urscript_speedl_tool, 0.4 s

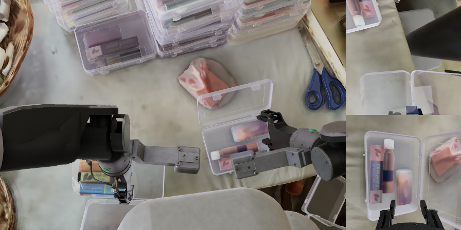R 197 1083 174, -29 90 33, -23 -40 89, 46. L -93 1065 57, 6 97 -25, -4 -24 -97, 45. Camera 1142, 0 98 19, 100 0 0

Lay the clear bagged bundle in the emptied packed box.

speedl(in_tool([-0.088, 0.017, -0.055, 0.00, 0.01, 0.00]), a=5) # right
rq_move(87) # right
speedl(in_tool([0.081, -0.008, 0.015, 0.02, 0.01, -0.01]), a=5) # left
rq_move(255) # left
